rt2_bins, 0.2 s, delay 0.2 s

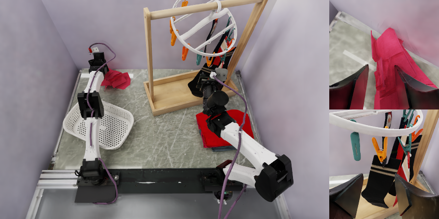R 369 -209 368, 98 -11 19, -12 -99 2, 52. L 689 415 55, 73 43 -53, 50 -87 -1, 44. Camera -176 5 957, 52 -2 -85, 0 -100 2

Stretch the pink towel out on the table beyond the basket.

0 128 128 128 128 128 128 99 128 128 128 128 128 127 255
